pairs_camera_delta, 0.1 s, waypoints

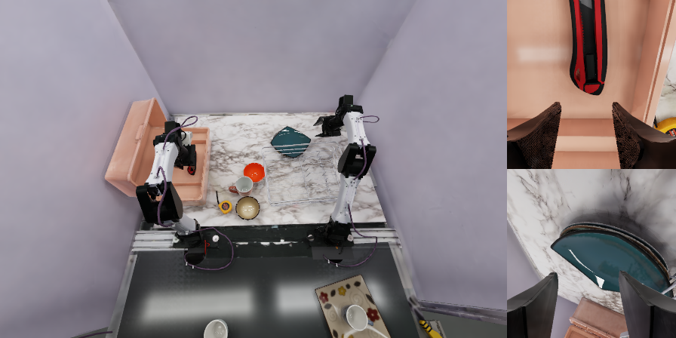R 345 -211 1071, -23 11 97, 11 99 -9, 55. L -310 -16 940, -1 19 98, 100 -2 1, 50. Camera 950, 0 -49 -87

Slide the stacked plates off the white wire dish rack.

R: position x=+12 y=+5 z=+6 rotation rx=-2.0 ry=+2.3 rz=+1.5 grip=-1 | L: position x=+1 y=+0 z=+0 rotation rx=-0.3 ry=+0.3 rz=+0.4
